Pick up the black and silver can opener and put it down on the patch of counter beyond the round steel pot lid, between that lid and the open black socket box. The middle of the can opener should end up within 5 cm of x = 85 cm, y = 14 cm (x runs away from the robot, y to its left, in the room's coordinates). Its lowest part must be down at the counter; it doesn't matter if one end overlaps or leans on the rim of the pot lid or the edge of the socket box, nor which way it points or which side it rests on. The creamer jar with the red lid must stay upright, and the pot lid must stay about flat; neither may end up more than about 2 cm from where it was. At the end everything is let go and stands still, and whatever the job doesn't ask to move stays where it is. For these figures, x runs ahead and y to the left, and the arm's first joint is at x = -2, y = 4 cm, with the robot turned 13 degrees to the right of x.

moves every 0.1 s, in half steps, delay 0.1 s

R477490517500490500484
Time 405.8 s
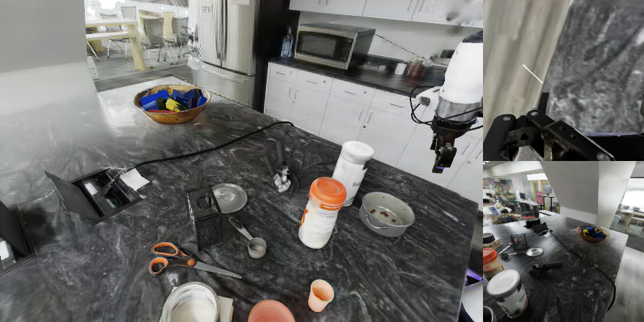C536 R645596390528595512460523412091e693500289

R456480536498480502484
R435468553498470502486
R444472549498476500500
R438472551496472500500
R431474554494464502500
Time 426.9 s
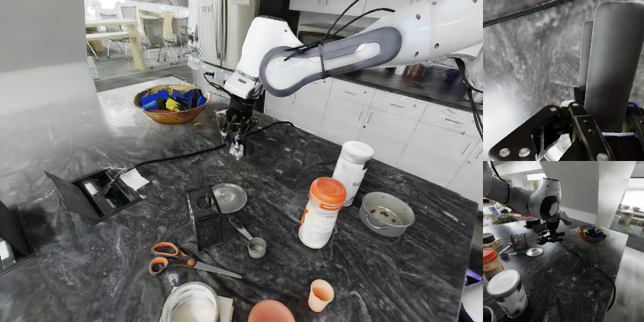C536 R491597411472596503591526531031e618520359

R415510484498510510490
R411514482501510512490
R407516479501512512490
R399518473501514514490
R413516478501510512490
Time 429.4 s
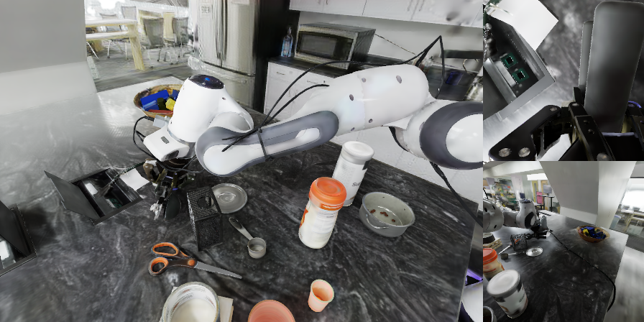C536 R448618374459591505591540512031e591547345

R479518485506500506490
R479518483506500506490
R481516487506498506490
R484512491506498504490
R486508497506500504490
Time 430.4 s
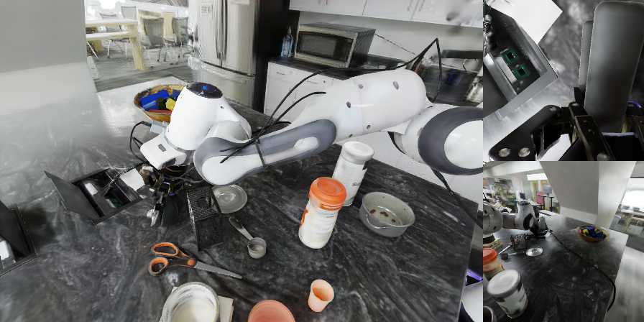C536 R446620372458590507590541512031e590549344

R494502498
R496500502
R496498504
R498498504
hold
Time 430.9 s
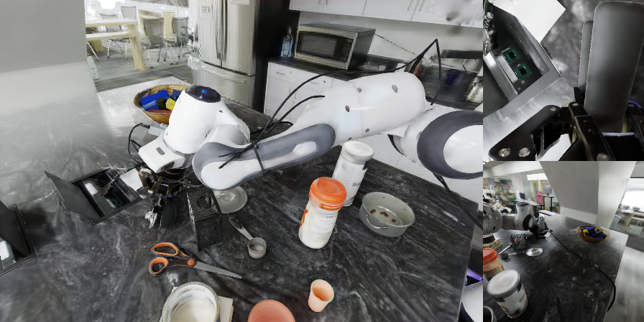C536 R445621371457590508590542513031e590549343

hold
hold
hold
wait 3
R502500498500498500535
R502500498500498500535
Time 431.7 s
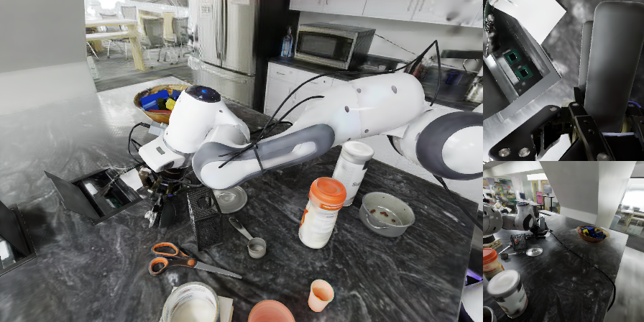C536 R445621372457590508590542512031e590550343

R502500498500498500535
R502500498500498500526
R502500498500498500517
R502502498500498500507
R502502498
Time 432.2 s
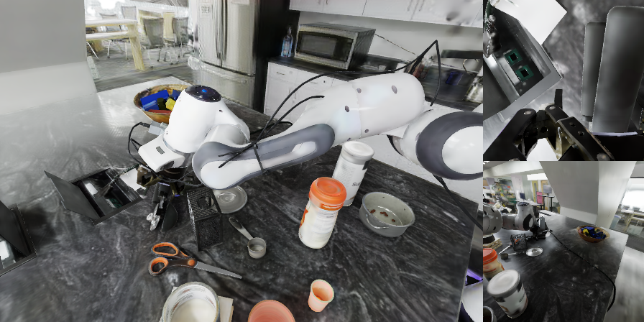C536 R445620372457590508590542512066e590550343

R502502498
R502502498
hold
hold
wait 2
R515460511
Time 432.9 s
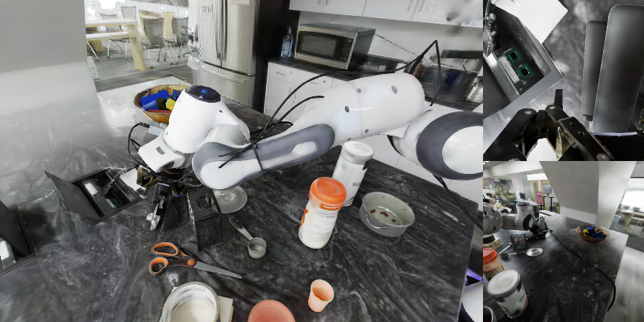C536 R445621371457590508590542513066e590549344

R525420525
R537382528
R547360528
R558358503498500494500
R565362481498500492500
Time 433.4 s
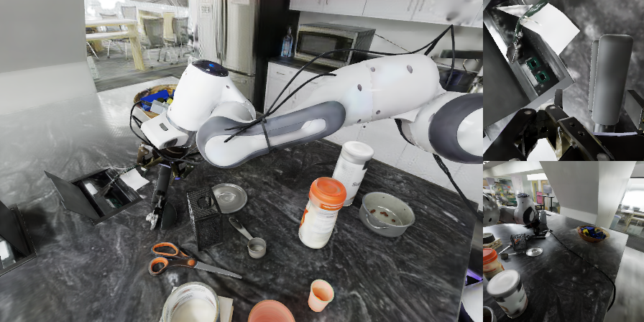C536 R447602376453588508588545513066e594541345

R555410475498500490500
R545456480498500490500
R533492488498502490500
R524512497496502492500
R518514501496504494500
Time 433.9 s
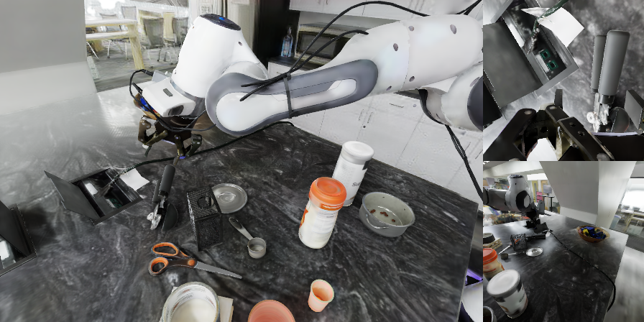C536 R452589373455589508589544515066e599530344

R516508503496504494500
R512500501
R508496500
R504492498
R502494498
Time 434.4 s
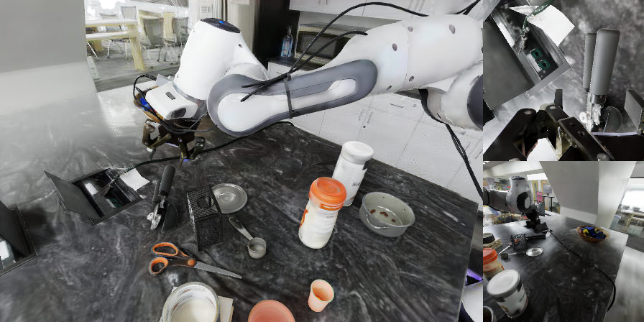C536 R454591373457590507590542513066e599530344

hold
hold
hold
hold
hold
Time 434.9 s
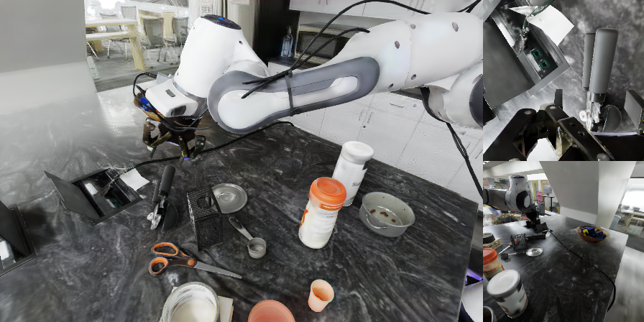C536 R454590373457590507590541513066e600530344

hold
hold
hold
hold
hold
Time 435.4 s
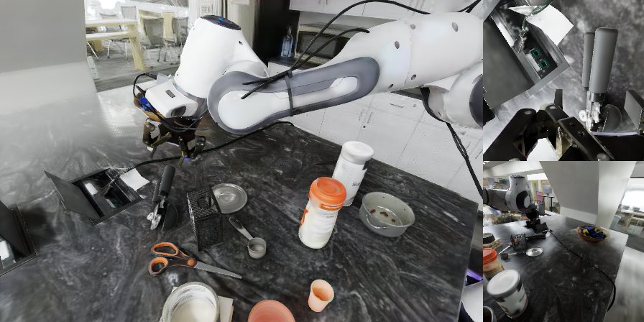C536 R454590373458590507590541513066e600530344

hold
hold
hold
hold
hold
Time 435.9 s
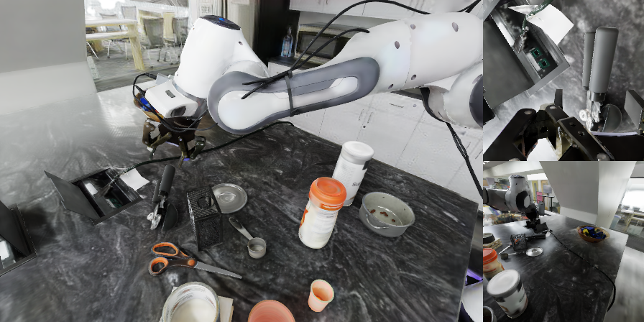C536 R454590373458590507590541513066e600530344

hold
hold
hold
hold
hold
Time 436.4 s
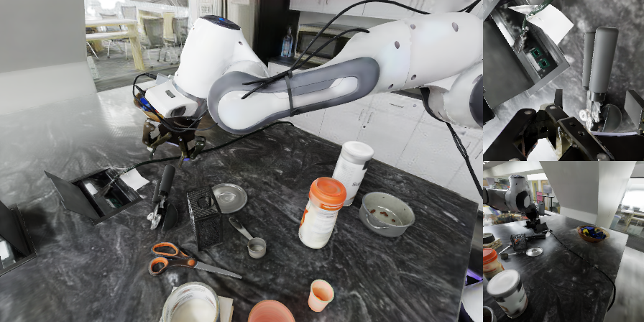C536 R454590373458590507590541513066e600530344

done
